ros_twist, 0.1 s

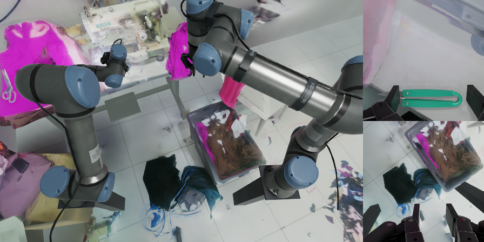R 377 -90 359, -3 -8 -100, -26 -96 9, 35. L 621 350 9, 19 29 -94, 74 -67 -5, 82. Camera -173 7 1049, 44 -2 -90, -4 -100 1

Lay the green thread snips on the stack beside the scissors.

right_twist: {linear: {x: 0.000, y: 0.000, z: 0.000}, angular: {x: 0.00, y: 0.00, z: 0.00}}
right_gripper: {position: 0.035}
left_twist: {linear: {x: 0.000, y: 0.000, z: 0.000}, angular: {x: -0.01, y: -0.03, z: 0.00}}
left_gripper: {position: 0.062}
